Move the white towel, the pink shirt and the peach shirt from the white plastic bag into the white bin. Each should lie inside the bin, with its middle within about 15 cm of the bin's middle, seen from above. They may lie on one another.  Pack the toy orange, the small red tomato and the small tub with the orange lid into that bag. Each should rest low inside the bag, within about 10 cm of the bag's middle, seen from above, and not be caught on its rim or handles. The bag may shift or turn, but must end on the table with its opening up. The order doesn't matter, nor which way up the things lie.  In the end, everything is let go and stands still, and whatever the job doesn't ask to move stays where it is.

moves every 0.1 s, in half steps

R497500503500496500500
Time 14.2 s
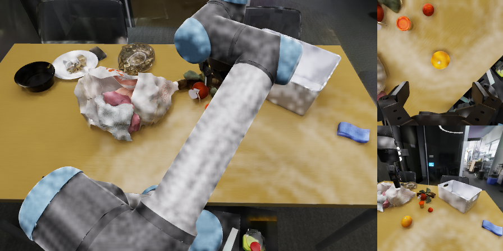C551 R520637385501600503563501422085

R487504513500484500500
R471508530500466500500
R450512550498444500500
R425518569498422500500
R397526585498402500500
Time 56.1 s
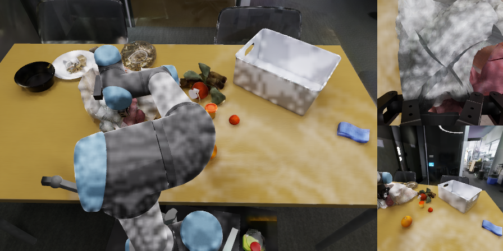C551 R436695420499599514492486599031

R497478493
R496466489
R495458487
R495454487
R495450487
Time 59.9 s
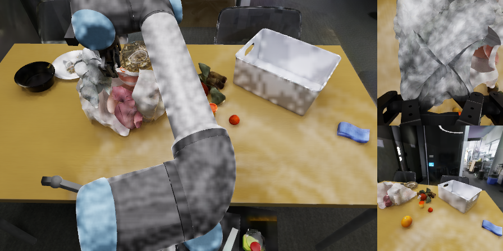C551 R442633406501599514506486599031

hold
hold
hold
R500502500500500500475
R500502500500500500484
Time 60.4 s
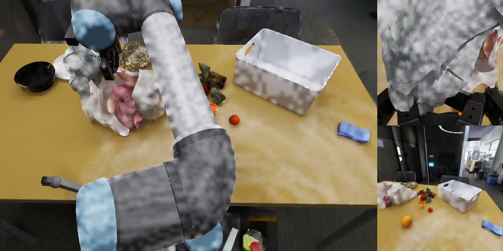C551 R442633406501599514506486599001

hold
hold
hold
R506498512500504500500
R500500500500500500500
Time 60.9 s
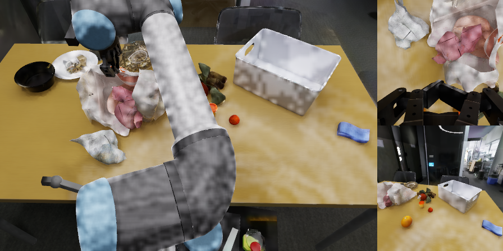C551 R442634406501599514507486599000

hold
hold
hold
hold
hold
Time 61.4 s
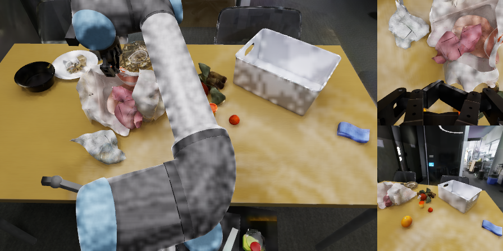C551 R442634406501599514507486599000

R492506492498500500540
R487514487498500500540
R480520479496500501540
R477526474496500501540
R473528473496500501540
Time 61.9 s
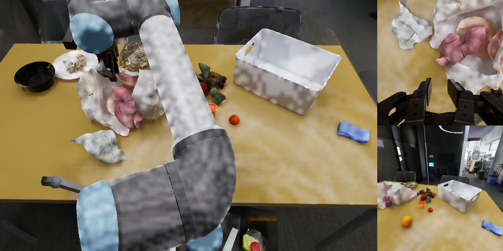C551 R440636404501599512506488599033

R472528471496500501540
R477522476496500501540
R477522476496500501540
R477524476496502501536
R473526475496502501524
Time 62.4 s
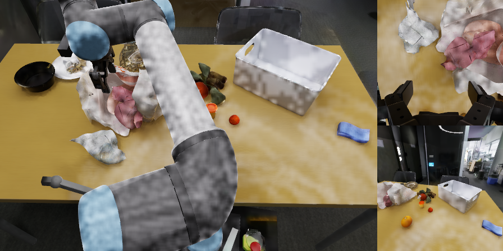C551 R436639400501599510506490599078

R471528473496502501510
R471528473494500501505
R472528471
R477522476
R476524478
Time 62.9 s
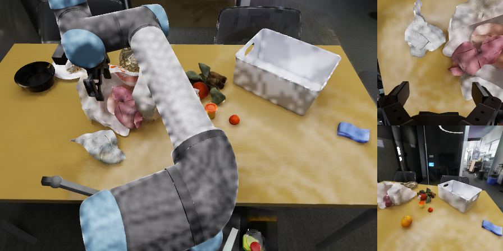C551 R433643396501600508506492600085

R474524478496502501500
R473526475
R471528473494502501500
R471528473
R473528475
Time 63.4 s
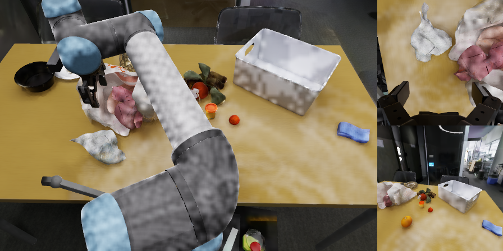C551 R429647392501600505506495600085

R474526478494500501500
R478524481
R479522483
R481520483
R483520486
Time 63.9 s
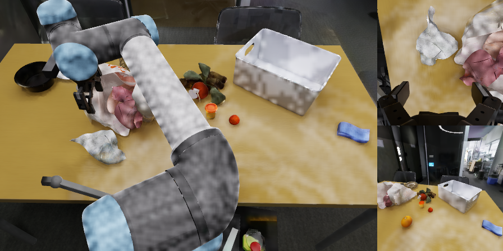C551 R426650389501600503506497600085

R485518486496500501500
R484516488
R486516489
R488514491
R490514492
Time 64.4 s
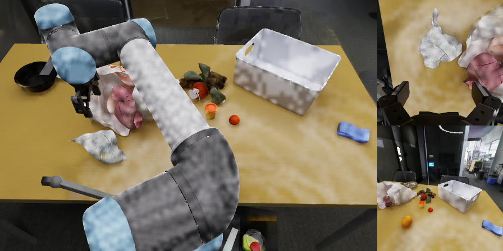C551 R424652386500600502506498600085

R489512493
R491512494
R491510496498502500500
R491510496
R493508496
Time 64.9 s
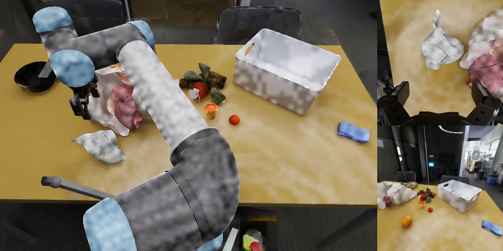C551 R423653385500600502506498600085

R493508496
R493508496
R493510496
R493510496498500502500
R493510496
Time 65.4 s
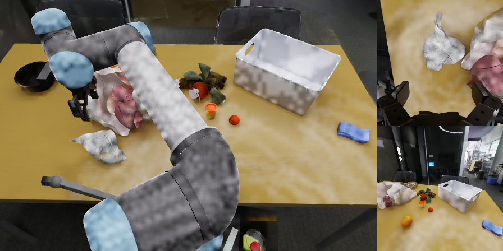C551 R422654385500600502506498600085

R493508496
R493508496
R494508499
R494508499
R496506499
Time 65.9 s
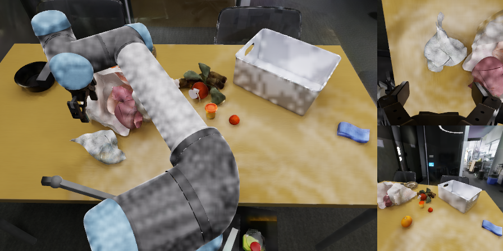C551 R421655384500600501506499600085

R496506499
R496504501
R498504502
R498504502
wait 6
R493502503497500495500
R475512509495502487500
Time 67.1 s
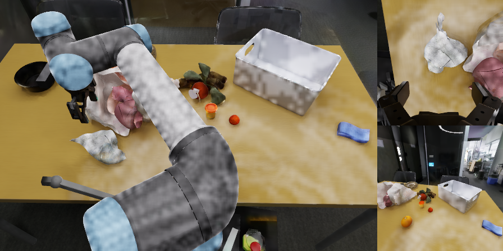C551 R420656384500600500506500600085

R447528517489502475500
R413550523486502460500
R380572524488502446500
R354596520490500436500
R338612509497498432500
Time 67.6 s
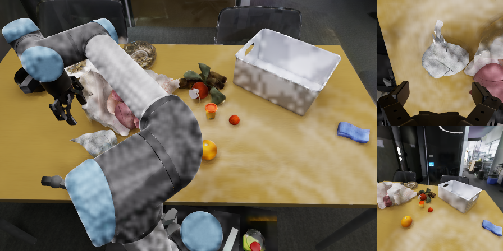C551 R407664387521598494508505600085

R336620498501494433500
R351614487505492440500
R385594484506492454500
R423564487505494468500
R455538490504496480500
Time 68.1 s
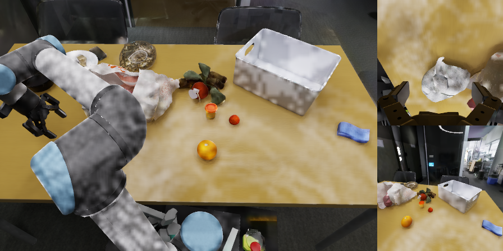C551 R387680386547588496506501600085

R479518495502498490500
R490506498
hold
hold
hold
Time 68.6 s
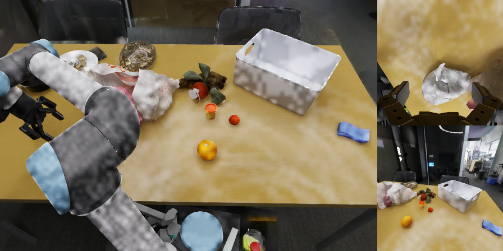C551 R384681386550587497505500600085

hold
hold
hold
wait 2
R506510499500500500495
R513520499500500500495
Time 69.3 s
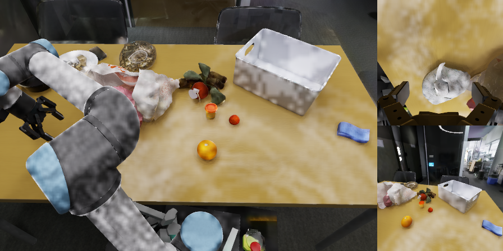C551 R385681386550586497505500600085

R519530498500500500495
R523534499
R527538500502500500494
R527538500502500500495
R529538500502500502495
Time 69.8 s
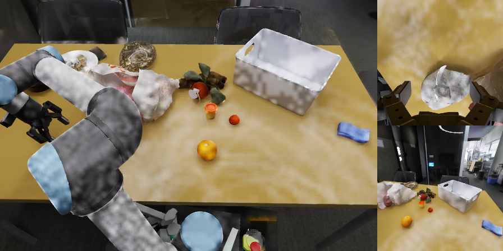C551 R388687385551586497505500600078

R527538500502500502495
R522528501
R520526500500500502495
R518526502500500502495
R518526502500500500495
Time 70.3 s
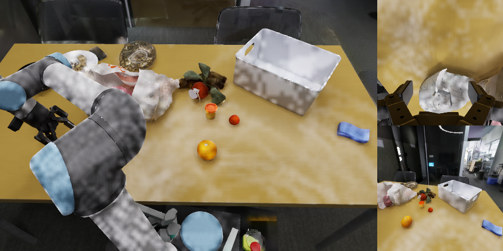C551 R391691385551586497505501600075

R518524502
R516522502
R516520502
R514518501
R512516501502500502495
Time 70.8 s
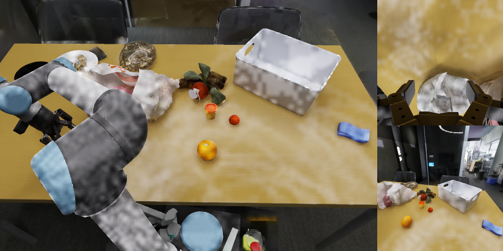C551 R394695385551586497505501600070

R512514501502500502495
R510512500502500502495
R510512502
R510510502
R508510502
